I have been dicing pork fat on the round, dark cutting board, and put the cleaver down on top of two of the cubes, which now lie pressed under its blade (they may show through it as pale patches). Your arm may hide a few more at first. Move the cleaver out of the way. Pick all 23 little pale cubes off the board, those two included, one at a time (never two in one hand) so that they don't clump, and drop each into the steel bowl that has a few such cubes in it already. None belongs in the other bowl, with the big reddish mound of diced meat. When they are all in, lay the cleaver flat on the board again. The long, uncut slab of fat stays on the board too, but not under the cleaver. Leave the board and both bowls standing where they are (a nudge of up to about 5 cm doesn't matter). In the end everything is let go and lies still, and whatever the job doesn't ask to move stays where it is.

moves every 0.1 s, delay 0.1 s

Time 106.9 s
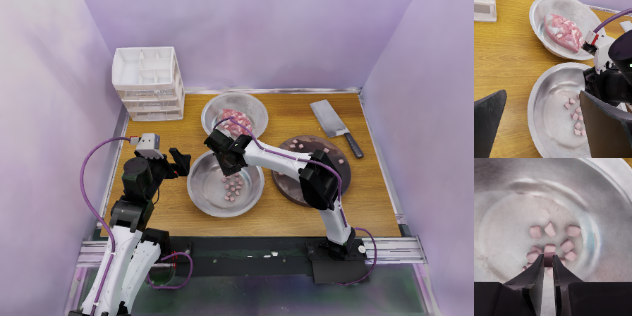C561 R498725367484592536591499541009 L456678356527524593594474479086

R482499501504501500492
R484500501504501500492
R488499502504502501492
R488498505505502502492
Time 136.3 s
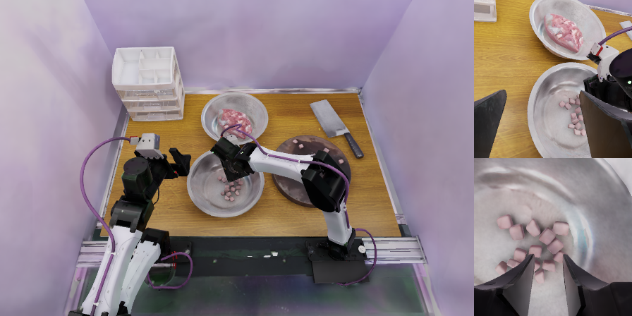C561 R505730365488591540593497536032 L456678356527524593594474479086

R531452514
R536457515500502501500
R540470514
R542481512498500498500
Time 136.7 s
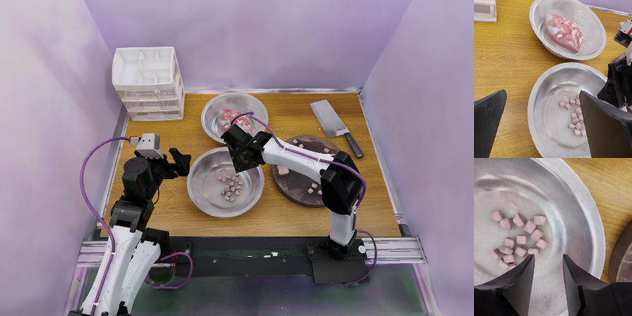C561 R514717369487590542595499532032 L456678356527524593594474479086

R544490510497499498500
R547497508496499497500
R547502506496499497500
R546503507497499497500
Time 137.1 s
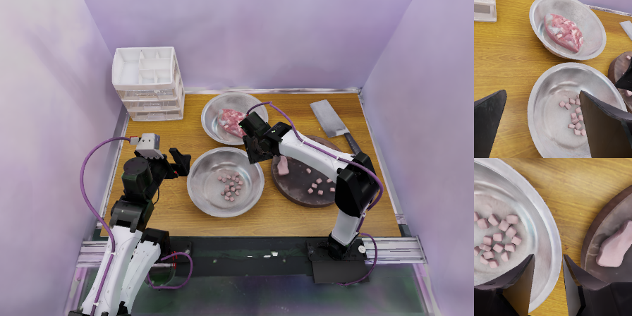C561 R526712374488590542596500529032 L456678356527524593594474479086

R544504507497498498500
R543504509498498499500
R542506511498498499500
R541508512
